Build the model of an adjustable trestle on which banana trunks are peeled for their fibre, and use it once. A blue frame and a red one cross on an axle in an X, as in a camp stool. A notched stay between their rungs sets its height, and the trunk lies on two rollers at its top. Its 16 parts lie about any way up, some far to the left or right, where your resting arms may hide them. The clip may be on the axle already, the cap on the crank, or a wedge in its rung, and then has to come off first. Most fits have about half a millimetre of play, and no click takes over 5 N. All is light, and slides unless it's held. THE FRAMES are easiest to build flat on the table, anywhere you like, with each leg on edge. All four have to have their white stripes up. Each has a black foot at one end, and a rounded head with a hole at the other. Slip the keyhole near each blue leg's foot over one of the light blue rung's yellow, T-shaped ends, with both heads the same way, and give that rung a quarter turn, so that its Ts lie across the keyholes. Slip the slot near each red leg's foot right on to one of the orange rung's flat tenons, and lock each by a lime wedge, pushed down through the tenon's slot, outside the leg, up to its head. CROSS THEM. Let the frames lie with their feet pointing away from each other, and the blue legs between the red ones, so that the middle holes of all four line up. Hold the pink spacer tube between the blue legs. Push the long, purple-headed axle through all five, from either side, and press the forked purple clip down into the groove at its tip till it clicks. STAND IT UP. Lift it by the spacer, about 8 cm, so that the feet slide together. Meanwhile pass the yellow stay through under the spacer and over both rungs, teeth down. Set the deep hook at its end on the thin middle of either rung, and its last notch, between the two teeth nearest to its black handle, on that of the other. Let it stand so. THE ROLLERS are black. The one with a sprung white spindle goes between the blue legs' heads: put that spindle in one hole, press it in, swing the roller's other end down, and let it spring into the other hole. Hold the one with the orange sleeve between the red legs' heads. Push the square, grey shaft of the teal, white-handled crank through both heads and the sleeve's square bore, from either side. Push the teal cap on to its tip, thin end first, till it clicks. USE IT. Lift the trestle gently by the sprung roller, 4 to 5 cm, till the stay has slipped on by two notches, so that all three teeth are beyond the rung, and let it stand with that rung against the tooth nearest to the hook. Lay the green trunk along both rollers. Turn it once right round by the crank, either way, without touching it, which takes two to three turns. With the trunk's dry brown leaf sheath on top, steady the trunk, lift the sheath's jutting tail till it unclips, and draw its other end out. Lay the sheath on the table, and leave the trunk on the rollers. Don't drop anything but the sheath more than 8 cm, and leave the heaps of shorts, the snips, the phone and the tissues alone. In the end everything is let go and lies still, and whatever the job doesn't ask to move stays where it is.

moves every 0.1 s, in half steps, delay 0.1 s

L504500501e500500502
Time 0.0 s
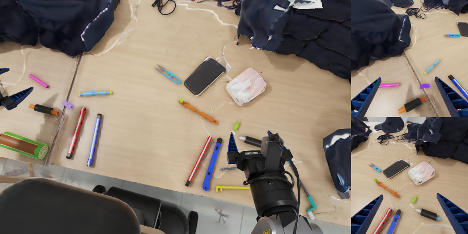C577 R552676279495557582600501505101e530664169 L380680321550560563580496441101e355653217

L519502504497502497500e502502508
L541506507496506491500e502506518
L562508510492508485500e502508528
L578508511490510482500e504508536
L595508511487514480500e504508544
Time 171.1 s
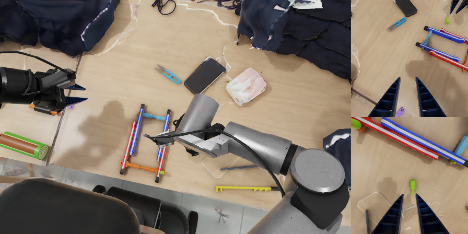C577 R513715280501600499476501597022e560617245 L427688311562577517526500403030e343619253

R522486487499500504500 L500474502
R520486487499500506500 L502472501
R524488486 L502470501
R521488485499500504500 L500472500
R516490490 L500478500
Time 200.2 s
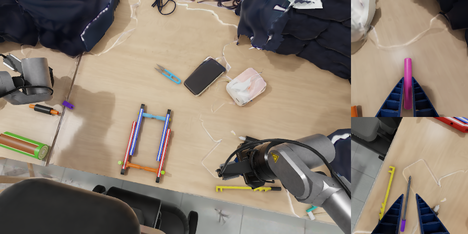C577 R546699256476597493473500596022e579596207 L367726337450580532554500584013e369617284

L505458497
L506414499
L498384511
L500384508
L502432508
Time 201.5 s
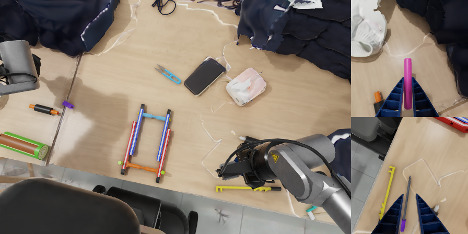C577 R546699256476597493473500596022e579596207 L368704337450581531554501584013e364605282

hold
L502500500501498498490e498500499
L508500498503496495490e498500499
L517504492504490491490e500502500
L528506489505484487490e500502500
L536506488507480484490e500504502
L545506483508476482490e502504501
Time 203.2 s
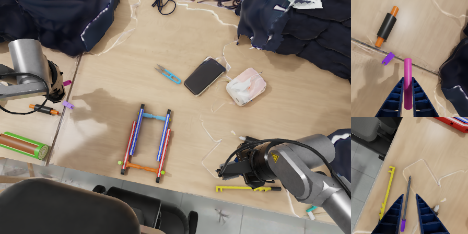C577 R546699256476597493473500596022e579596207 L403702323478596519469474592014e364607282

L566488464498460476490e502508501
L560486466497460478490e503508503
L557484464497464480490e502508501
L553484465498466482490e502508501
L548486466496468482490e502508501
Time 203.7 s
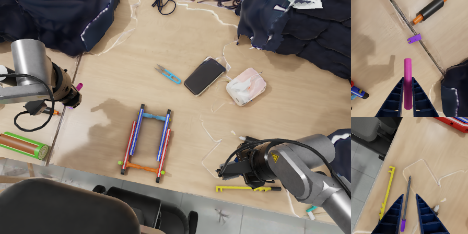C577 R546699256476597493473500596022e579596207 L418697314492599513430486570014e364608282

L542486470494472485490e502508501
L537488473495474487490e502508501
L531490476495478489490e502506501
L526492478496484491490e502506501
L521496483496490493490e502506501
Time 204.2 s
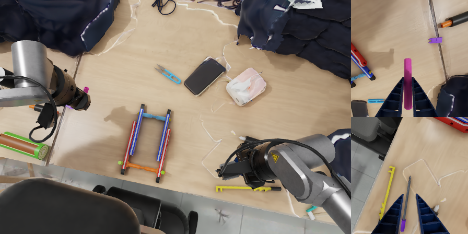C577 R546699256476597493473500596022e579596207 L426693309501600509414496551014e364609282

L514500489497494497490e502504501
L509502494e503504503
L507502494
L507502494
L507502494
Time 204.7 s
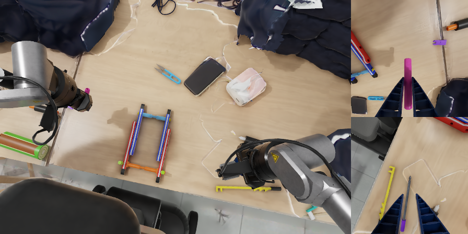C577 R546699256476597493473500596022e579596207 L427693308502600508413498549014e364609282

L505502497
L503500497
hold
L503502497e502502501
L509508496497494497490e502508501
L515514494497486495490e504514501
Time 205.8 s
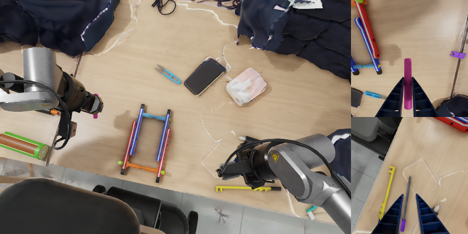C577 R546699256476597493473500596022e579596207 L436700303512599503403511521014e366617282

L547538473484456483490e511546495
L549538472482452484490e510548491
L552538467480448484490e510550489
L554536467477446483490e511552487
L555536465476446483490e510554483
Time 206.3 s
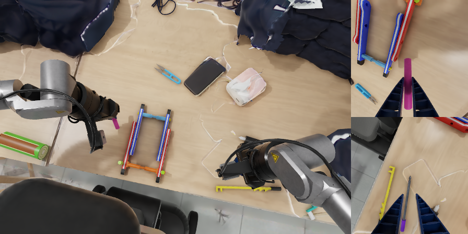C577 R546699256476597493473500596022e579596207 L448708296526596495406525478013e369628281

L553534465474444485490e512554481
L553530463472446486490e511552477
L550526466470446486490e509548475
L548524468470448486490e508546473
L545522471473450488490e508544472
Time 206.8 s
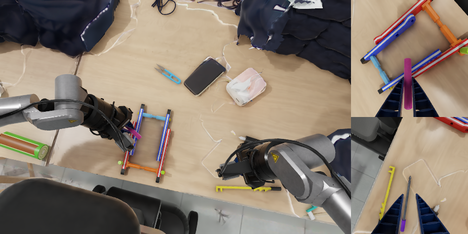C577 R546699256476597493473500596022e579596207 L462716287543590489434523429013e372641275

L541520472471454490490e508540473
L535516475473458492490e509536475
L530512481476462493490e507530476
L527510482478468493490e507526478
L522508489483474496490e506520482
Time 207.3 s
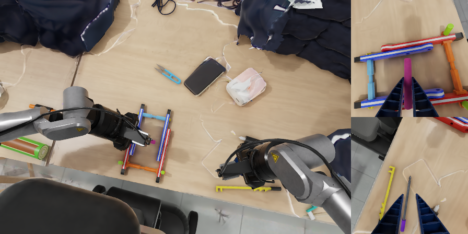C577 R546699256476597493473500596022e579596207 L472719281555583488469507405013e374650269

L515508492487482497490e505514487
L507504496493490497490e502508491
Le499504496
hold
hold
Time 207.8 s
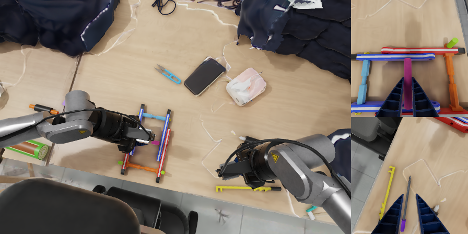C577 R546699256476597493473500596022e579597207 L474721279558581488480499402013e374653267

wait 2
R505502503499502502500e500502502
R520508506e501508506
R539518509496504501500e500514510
R554526510495508503500e499522515
R565532514495510503500e500526516
R576536509495512503500e500530516
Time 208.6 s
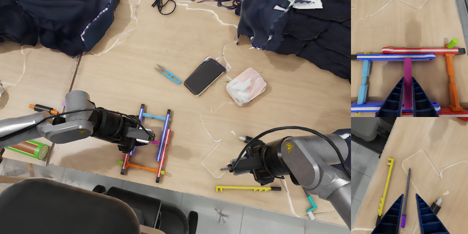C577 R557704258473596491478503597022e579600209 L474721279558581488480499402013e374653266

R578536507497512505500e500534516
R579536502499514506500e497536515
R574534499499512506500e497536513
R568530494501512504500e496534511
R554524496503510503500e497528507
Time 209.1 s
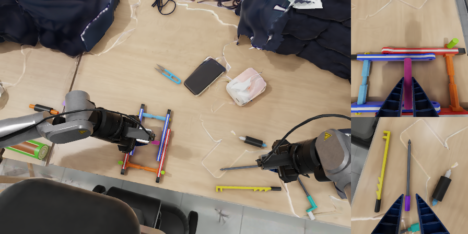C577 R574711259468594493486502599022e578607212 L474721279558581488480499402013e374653266

R541520492502508501500e497522507
R524512497e497514505
R510506498e499508502
hold
hold
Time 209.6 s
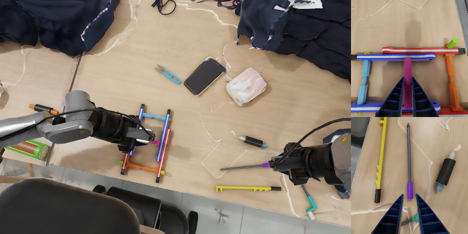C577 R582714258467594497491500600022e578611213 L474721279558581488480499402013e374654266

hold
hold
L502500500500484500490
L502502500500468500490
L501502494500466500490
L499502496500466500490
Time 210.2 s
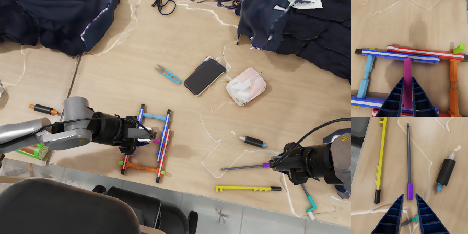C577 R582715258466594496490500600022e578611213 L474721280559581499499500400013e373656261

L499502496500466500490
L499502496500464500490
L501506494500476498490
L501508494500488498490
L498510499498490500490
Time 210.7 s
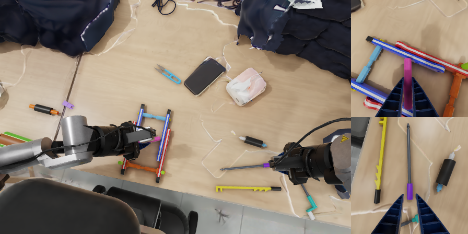C577 R582715258466594496490500600022e578611213 L474722279558580514523500403013e373662252

L500508498498490500490
L498510500
L498510499
L498512500
L498512499
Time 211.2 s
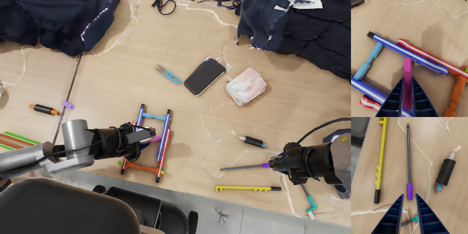C577 R582715258466594496490500600022e578611213 L474724280557580517529499404013e374663249

L498514499
L498514499
L500510498500514502490
L499508496500528502490
L491506506502532501490
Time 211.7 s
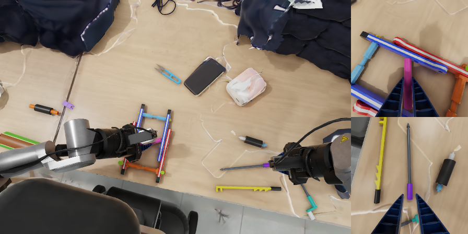C577 R582715258466594496490500600022e578611213 L476725278559580512522499402013e374663250

L490506509503532503490
L492506508501532504490
L492504508500532502490
L490504509502532501490
L490504509503532503490
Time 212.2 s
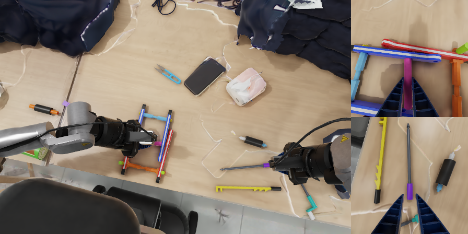C577 R582715258466594496490500600022e578611213 L476726278560580492488499401013e374656263

L492504510501518504490
L492504510
L491506504
L491504504
L491504504
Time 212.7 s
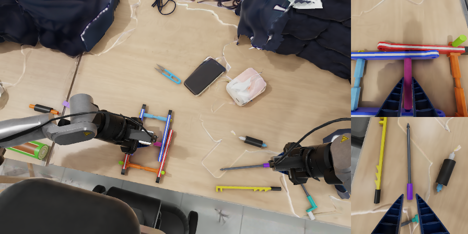C577 R582715258466594496490500600022e578611213 L475726278558580487480499402013e376654267

L493504504
L497502503
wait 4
R500512500500500500509
R500524500500500500509
R498530500500502500505
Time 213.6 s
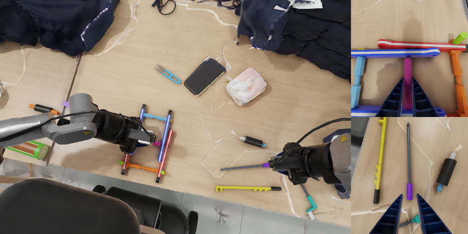C577 R582717258466594496490500600030e577613214 L475726279558581488480500402013e376653267

R500530498
R500526498
R500526498
R500528498
R500532498
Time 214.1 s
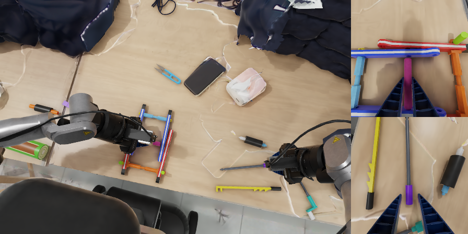C577 R582723258466594497491500600030e576617215 L475726279558581488480500402013e376653267

R500522498
R500508498500500500469
R502502500500500500469
R502500500500500500483
R500500500500500500487
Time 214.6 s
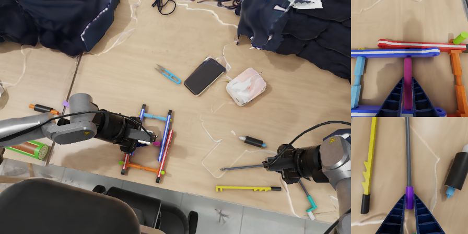C577 R582726258466594497491500600014e576618216 L475726279558581488480500402013e376653267

R500500500500500500487
R500500500500500500487
R500456500
R500410500
R505386505
R503386505
R501432506
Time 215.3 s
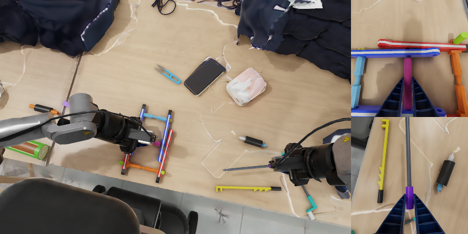C577 R581710257466594496491501600014e578609212 L475726279558581488480500402013e376653267

R501478506
hold
hold
hold
R492500502498500500490e500502500
R471502500496502501490e500504498
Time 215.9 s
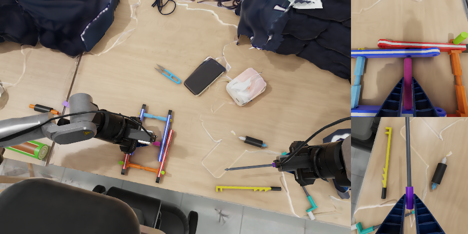C577 R581704258467594496491501600014e579605209 L475726279558581488480500402013e376653267

R442504499493504504490e501506494
R425502497491506504490e502510491
R419498498490506502490e501510487
R421494498492504500490e501510487
R430492500496504499490e501510487
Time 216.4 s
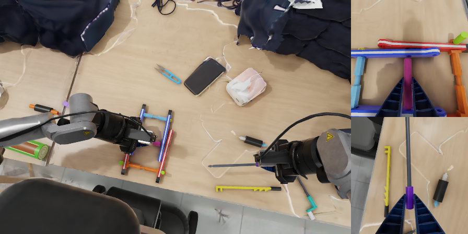C577 R565704258466594491498509600014e579606207 L475726279558581488480500402013e376653267

R444492499498502499490e502508489
R467494497e501504494
R485498499e500502498
R496502499
hold
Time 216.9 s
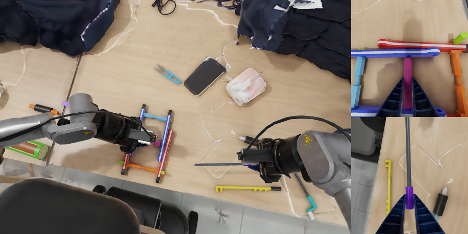C577 R557702258467594490499510600014e579609206 L475726279558581488480500402013e376653267

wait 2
R490514500500502500490e500510500
R471546507501506498490e497538503
R441578518503512497490e491574504
R413594524509518502490e483596496
R406588528512524506490e476600485
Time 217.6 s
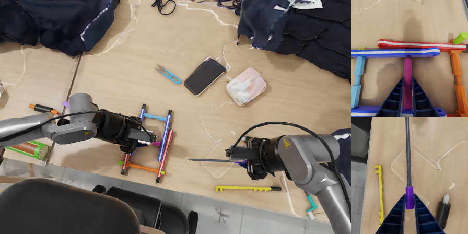C577 R548716262469595497508506599014e578618205 L475726279558581488480500402013e376653267

R417568521512524507490e474586477
R442538516510516508490e481556480
R476514503503508503490e491524490
R496502501
R498500500
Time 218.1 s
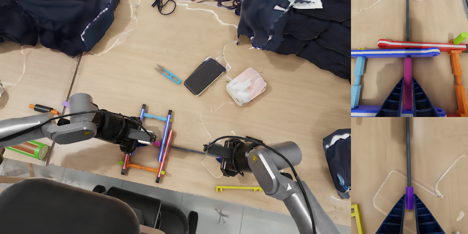C577 R537726266466594507521500598014e574632203 L475726279558581488480500402013e376653267

hold
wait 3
R496498501
R492498502
R491498504500500502490
R491498504
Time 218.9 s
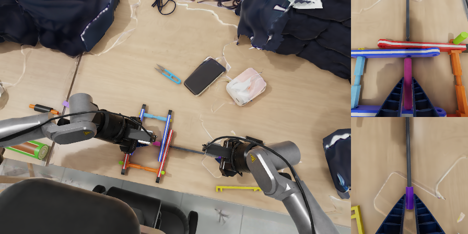C577 R535726266466594507521501598014e574633203 L475726279558581488480500402014e376653267

R491500504
R491500504
R490500502
R490498502
R490498502
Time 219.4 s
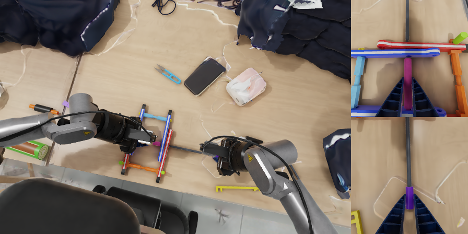C577 R533726266465594507522501598014e573633203 L475726279558581488480500402014e376653267

R491500504
R490500502
R490500502
R490500502
R488500503
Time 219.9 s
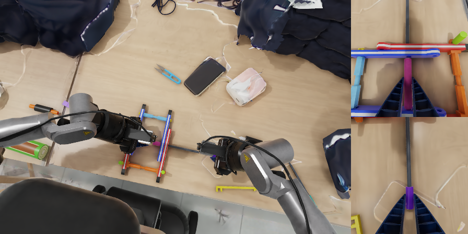C577 R531726267465594507522501598014e573634204 L475726279558581488480500402014e376653267

R488500503
R491500504
R491500504
R490500502
R490498502
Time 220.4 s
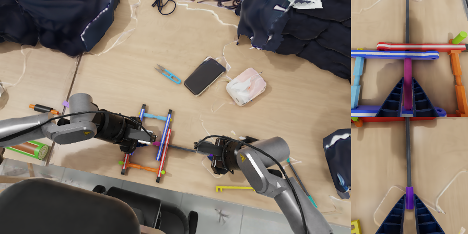C577 R529726267465594507521501598013e572635205 L475726279558581488480500402014e376653267

R490498502
R488500503
R488500503
R490500502
R490500502
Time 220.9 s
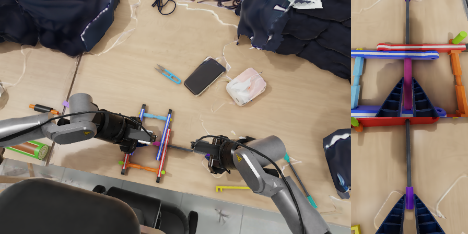C577 R526726268465594507522501598014e572636205 L475726279558581488480500402014e376653267

R490500502
R489500505
R487498505
R484498504
R482498504
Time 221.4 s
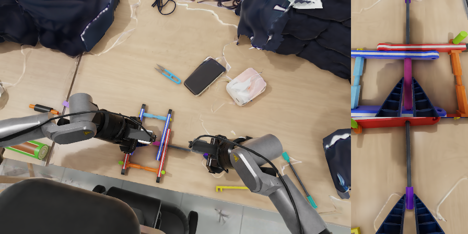C577 R525726268466594507522501598013e571637206 L474726279558581488480500402014e375653267

R483498506
R489498505
R490498502
R490500502
R488500503
